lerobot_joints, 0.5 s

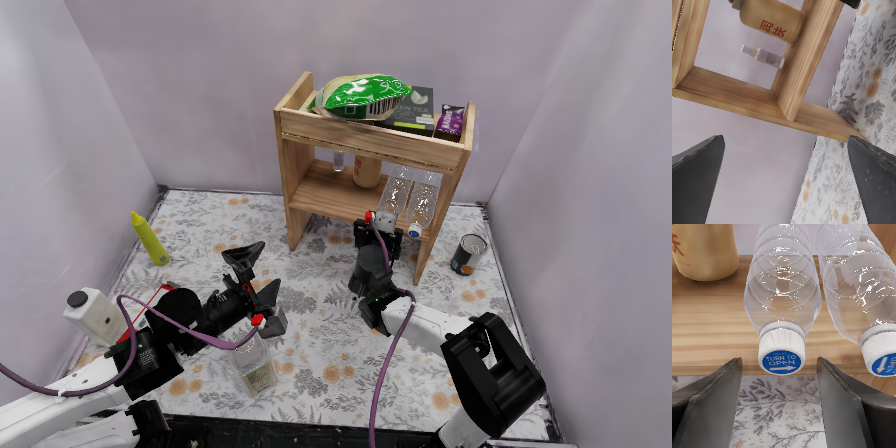R joints 35 94 50 51 52 -6, 434 -161 242, 96 -28 8, -28 -96 2, 52. L joints -50 50 38 10 -5 64, 256 74 312, 71 -70 -2, -31 -29 -91, 84. Camera -110 -50 866, 66 1 -75, 4 -100 3
{"right_j1.pos": 35.3, "right_j2.pos": 94.3, "right_j3.pos": 50.0, "right_j4.pos": 50.8, "right_j5.pos": 51.8, "right_j6.pos": -6.2, "right_grip.pos": 61, "left_j1.pos": -50.1, "left_j2.pos": 49.7, "left_j3.pos": 38.1, "left_j4.pos": 10.2, "left_j5.pos": -5.3, "left_j6.pos": 64.4, "left_grip.pos": 99}

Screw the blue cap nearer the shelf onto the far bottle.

{"right_j1.pos": 41.0, "right_j2.pos": 88.3, "right_j3.pos": 45.7, "right_j4.pos": 50.1, "right_j5.pos": 58.8, "right_j6.pos": -7.9, "right_grip.pos": 62, "left_j1.pos": -50.1, "left_j2.pos": 49.7, "left_j3.pos": 38.1, "left_j4.pos": 10.3, "left_j5.pos": -5.3, "left_j6.pos": 64.4, "left_grip.pos": 100}
